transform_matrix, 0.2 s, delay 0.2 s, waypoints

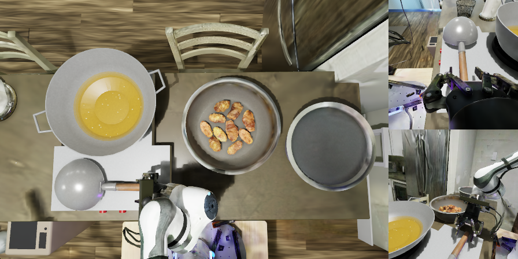R 317 200 137, 2 75 -66, 100 -3 -1, 70. Camera 454 -13 1011, 10 1 -99, -1 -100 -1
matrix: 0.025 1.000 0.018 0.317 0.663 -0.030 0.748 0.200 0.748 -0.007 -0.664 0.137; gripper: 0.070

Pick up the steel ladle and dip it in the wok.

matrix: 0.022 0.999 0.023 0.320 0.668 -0.032 0.743 0.203 0.743 -0.001 -0.669 0.133; gripper: 0.069
